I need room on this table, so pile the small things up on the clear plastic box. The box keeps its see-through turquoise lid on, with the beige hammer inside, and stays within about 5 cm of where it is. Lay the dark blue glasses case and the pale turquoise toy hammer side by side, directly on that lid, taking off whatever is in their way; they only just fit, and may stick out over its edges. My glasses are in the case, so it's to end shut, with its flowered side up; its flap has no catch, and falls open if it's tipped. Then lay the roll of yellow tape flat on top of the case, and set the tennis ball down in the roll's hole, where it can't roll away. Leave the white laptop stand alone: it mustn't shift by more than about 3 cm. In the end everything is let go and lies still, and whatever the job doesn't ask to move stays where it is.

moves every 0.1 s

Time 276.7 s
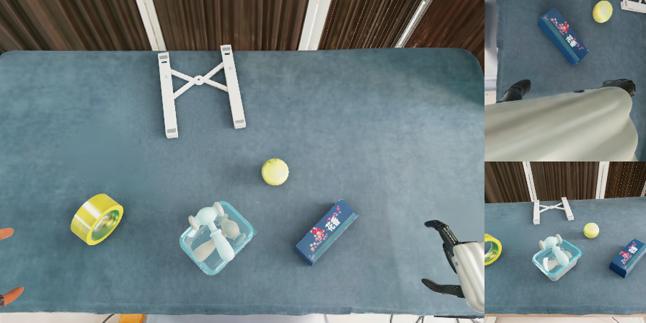C566 R590671281452579538501458591096e616599206 L399670275533578552489448585097e376601198

R498496501499499498486 L505496501499502501460
R495493502498499497486 L510492503498503501460
R492494505497498494494 L520492505496506502474
R489496506495497491500 L527495506495509503490
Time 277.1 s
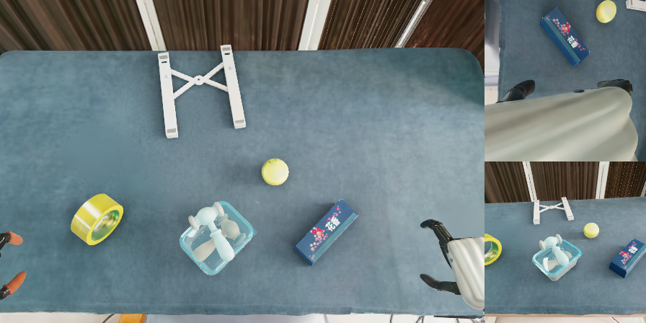C566 R588669282457584534496461592084e616595207 L405668276535581547495451587049e376597201

R486498507495496490500 L532496507494511504500
R486499508495496490500 L534498508494512505500
R489500507496497492500 L526498506496509503500
R489500507497496492500 L526500506496508504500
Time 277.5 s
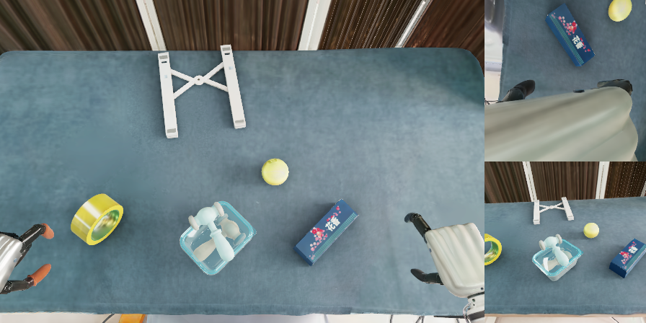C566 R582669284467591526486468594084e616588212 L417667279536586536510458590046e378590208

R487503507496495490500 L531502507495510505500
R486502507496495490500 L533500507495511504500
R487502507497495490500 L531501508495511506500
R486503508497495489500 L533502508495511506500
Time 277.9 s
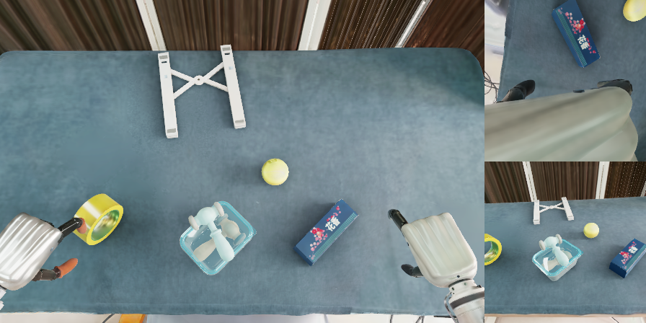C566 R577671287480596520475476594084e614585217 L430668283534591524527466590046e381584215

R486503507497496490500 L531501508496511505500
R486504507498495490500 L531502507497511506500
R487505507498494489500 L533503508497511507500
R486504507498495491500 L531502507497510505500
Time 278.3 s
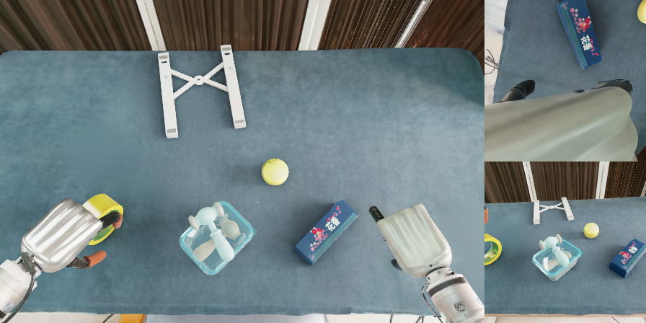C566 R572673289495599516465483592084e612583222 L443669286529594514543473586046e385581223

R485505507498495491500 L531503507497511506500
R485507507498494490500 L533505508497512507500
R485506506499494491500 L530504508498511506500
R486508505499494491500 L530506507498511506500
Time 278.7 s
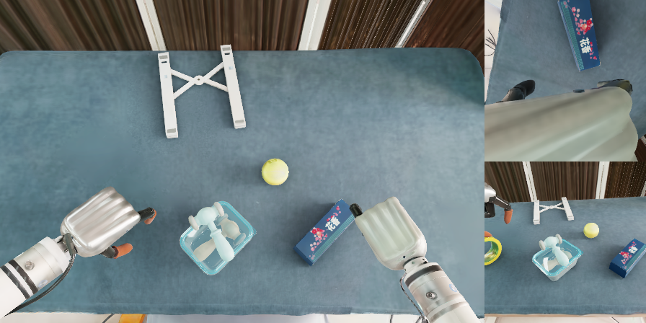C566 R566675292508598515455490589084e609584229 L456671289522597507558481579046e391578231

R485510505499494489500 L532508507498512507500
R486509504499494491500 L530506506499511506500
R486509505500494492500 L530508507499511507500
R488511506500493489500 L532510507499512508500
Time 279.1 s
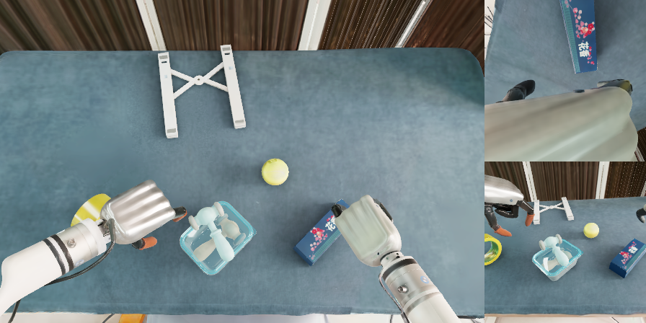C566 R561679294522596517446497584084e605587235 L468674292513599501572489569046e399578240

R487510505500494491500 L531508506500511506500
R486513505501493490500 L529511506500511506500
R485517506501492487500 L530515507500512507500
R488513504500494492500 L522511505501509505500
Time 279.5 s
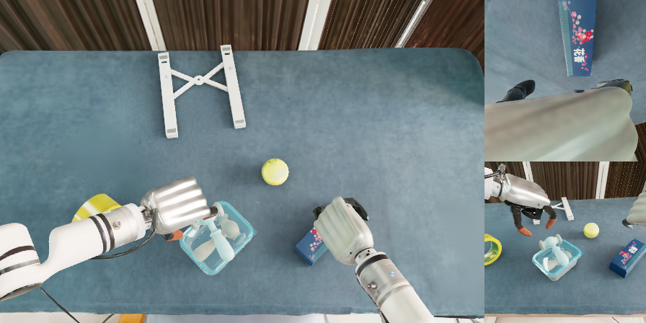C566 R556684297534592521438505578084e599592243 L480678295506600500582496557046e408580248

R489515504501494493500 L517513503501507504500
R491519505502493491500 L514516503500506504500
R489516502501495494500 L513512501500505503500
R494513502501497496500 L507509501501503502500
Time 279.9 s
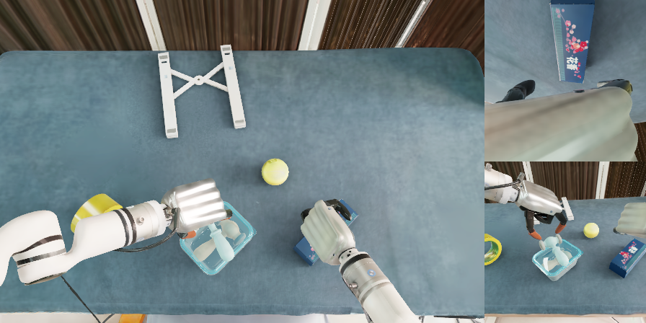C566 R552690298541588526433509574084e595598247 L485683296501600500586499551046e414583251

R496513501500498496500 L503508501
R497512501500498497500 L501508500
R496509501501498498500 L501506500
R497507500 L501504500
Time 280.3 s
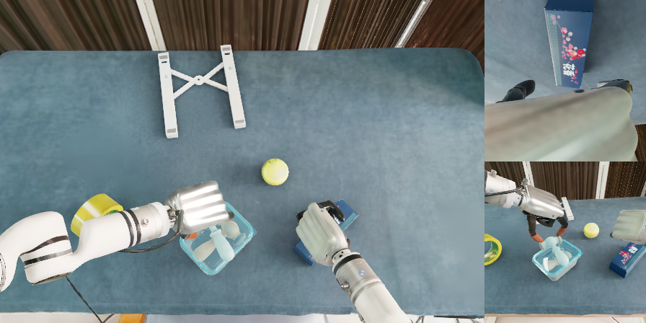C566 R551694299543586527432511572084e593602248 L485685296501600500586499551046e415585252

R498507499500498498500 L501502501
R500507500
R499508500
R498507500
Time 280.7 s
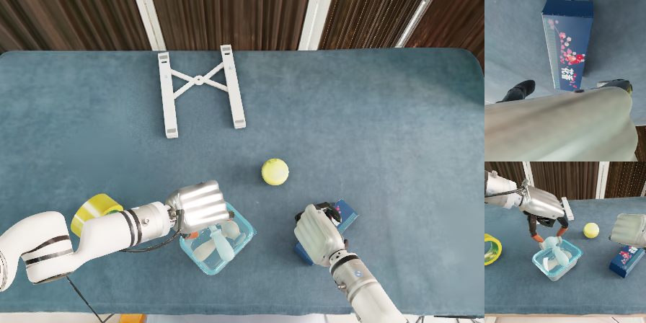C566 R550697299544585528431512571084e592604248 L486685297501600500586499551046e415585252

R499504499
R500502499
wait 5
L503503500500501501500
L507507501
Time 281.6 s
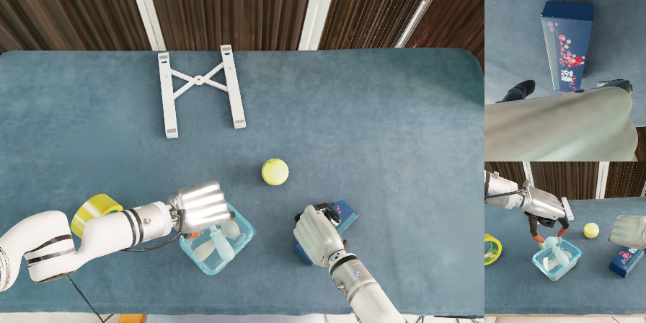C566 R550697299544585528431512571084e592605248 L486686297500600500586500550046e416586253

L507514500
L504517500
L502514499
L501511500
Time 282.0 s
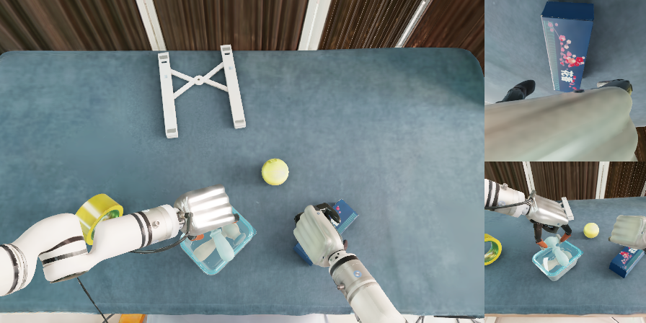C566 R550697299544585528431512571084e592605248 L488692297500600500587500550046e418591254

L501510500
L500509500
L500506499
L500505500
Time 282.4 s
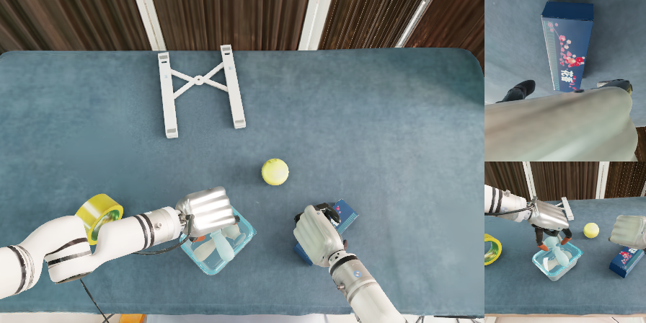C566 R550697299544585528431512571084e592605248 L488695297500600500587500550046e418594254

L500506500
L499507500
L499506499
L500504499
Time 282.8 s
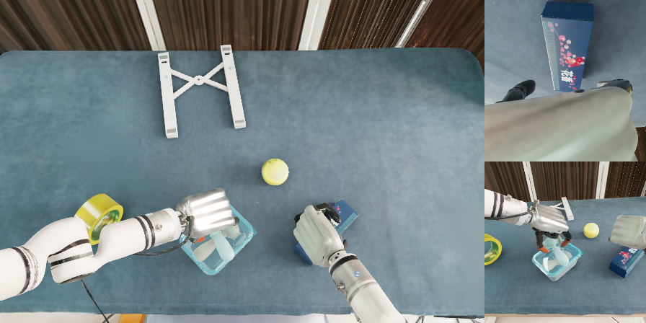C566 R550697299544585528431512571084e592605248 L488697297499600500587500550046e419596254

L500502500500500500460
L500501501500500500460
L500500501500500500488
L501499500500500499492
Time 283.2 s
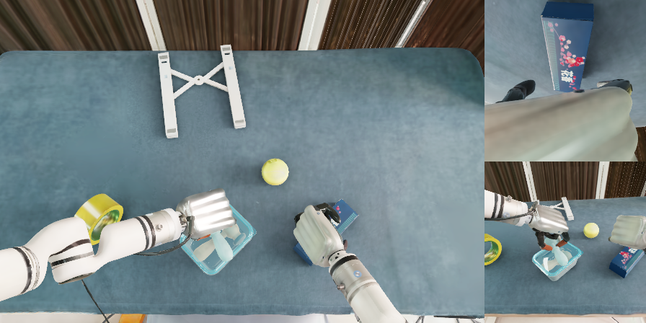C566 R550697299544585528431512571084e592605248 L488698297500600500587500550013e419596254

L501499500500500499492
L500500500500500500492
hold
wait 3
L500497500
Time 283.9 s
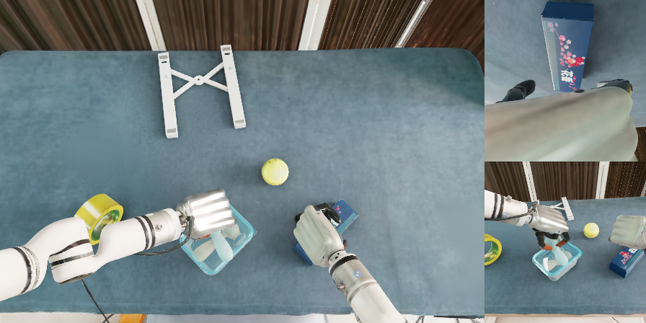C566 R550697299544585528431512571084e592605248 L488698297500600500587500550013e419596254

L500494500
L502490501500499500492
L505487502500497500492
L512489504500493500492
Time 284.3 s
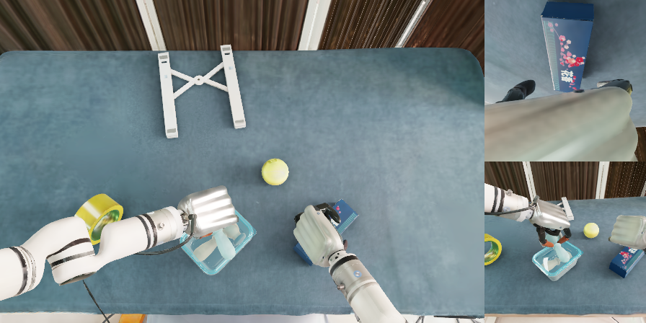C566 R550697299544585528431512571084e592605248 L490694298499600502586500552013e418594254

L515494505499490500492
L511499498496491498492
L510503497497494498492
L508505501499495500492
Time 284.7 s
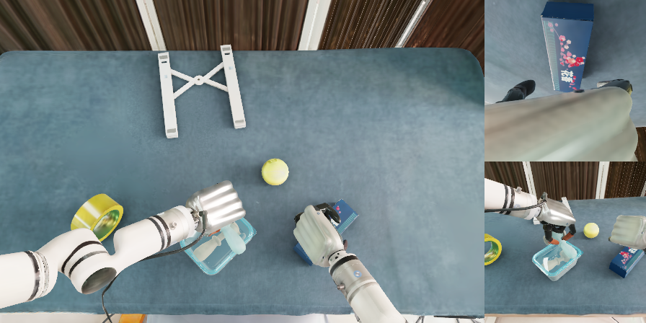C566 R550697299544585528431512571084e592605248 L493694300499600500580500560013e421594255

L509504501499496500492
L505505500
L501507500
L499508501
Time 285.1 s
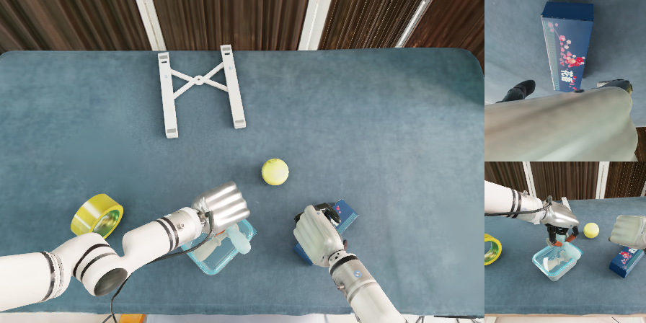C566 R550697299544585528431512571084e592605248 L495696300499600500578501562013e425595256

L500505500
L500504500
L500504500
L500503500
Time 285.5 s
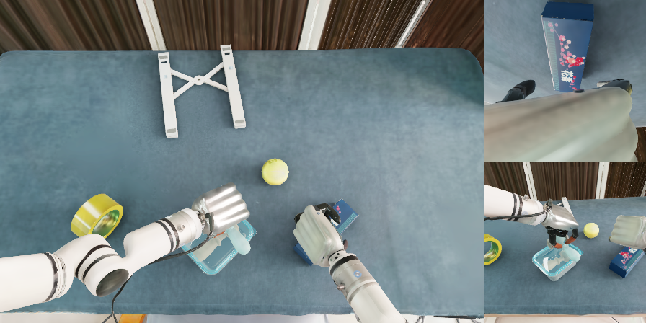C566 R550697299544585528431512571084e592605248 L495698300499600499578501562013e425596256

hold
hold
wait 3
L500500500500500500532
L500500500500500500532
